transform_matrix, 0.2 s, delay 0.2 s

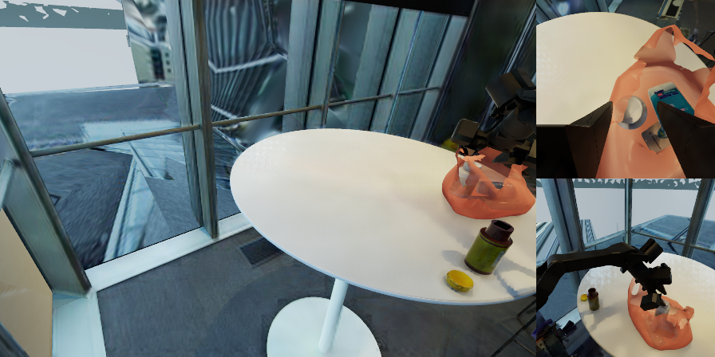R 529 -251 128, 38 -54 -75, -89 -43 -14, 51. Camera 293 563 395, 73 -46 -49, -52 -86 4
matrix: 0.249 -0.890 0.382 0.529 -0.721 -0.434 -0.540 -0.251 0.647 -0.141 -0.750 0.128; gripper: 0.051

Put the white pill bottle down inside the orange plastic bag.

matrix: 0.360 -0.802 0.477 0.515 -0.601 -0.591 -0.539 -0.222 0.713 -0.092 -0.695 0.205
